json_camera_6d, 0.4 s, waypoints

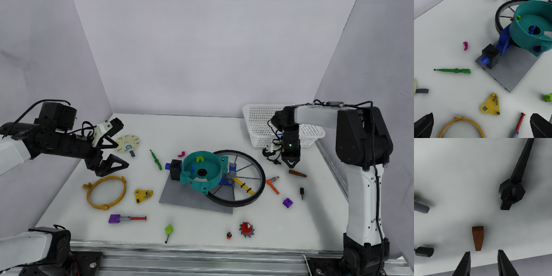R 351 103 826, 27 75 60, 34 -66 68, 29. L -275 52 617, 59 23 78, 58 55 -60, 95. Camera 666, 2 -75 -66
{"right": {"position": [0.351, 0.103, 0.826], "rotation": [-0.902, -0.019, 0.431, 0.336, -0.656, 0.676], "gripper": 0.029}, "left": {"position": [-0.275, 0.052, 0.617], "rotation": [0.568, -0.800, -0.191, 0.577, 0.553, -0.601], "gripper": 0.095}}

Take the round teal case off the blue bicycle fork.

{"right": {"position": [0.201, 0.033, 0.755], "rotation": [-0.820, -0.404, 0.406, 0.568, -0.663, 0.487], "gripper": 0.030}, "left": {"position": [-0.275, 0.052, 0.617], "rotation": [0.568, -0.800, -0.193, 0.576, 0.554, -0.601], "gripper": 0.095}}
